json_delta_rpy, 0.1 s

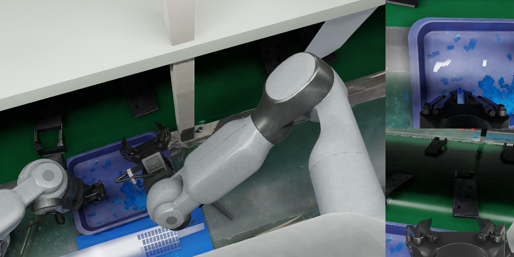R 468 28 81, 77 10 -63, 17 -98 5, 89. L 335 170 19, 0 -22 -98, 1 -98 22, 13. Camera 117 -10 1092, 30 -9 -95, -30 -95 0

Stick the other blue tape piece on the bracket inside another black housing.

{"right": {"position": {"x": -17.8, "y": -8.5, "z": 4.7}, "rotation": {"roll": 0.6, "pitch": 0.3, "yaw": 2.0}, "grip": 1.00}, "left": {"position": {"x": -2.4, "y": -1.3, "z": 6.7}, "rotation": {"roll": -0.2, "pitch": 0.0, "yaw": -0.1}, "grip": 0.15}}
